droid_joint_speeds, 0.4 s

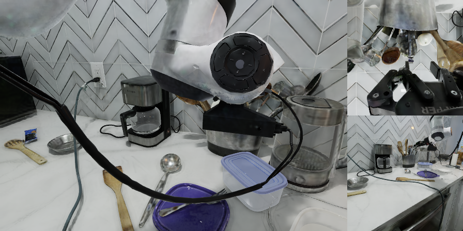R joints -11 23 -19 -91 94 135 -103, 779 -275 255, 91 25 -34, -26 96 2, 51. Camera 230 -418 399, 79 49 -36, 52 -85 -2

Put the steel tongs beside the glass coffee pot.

[-0.01, -0.01, 0.01, 0.00, 0.00, 0.01, 0.00, 0.41]
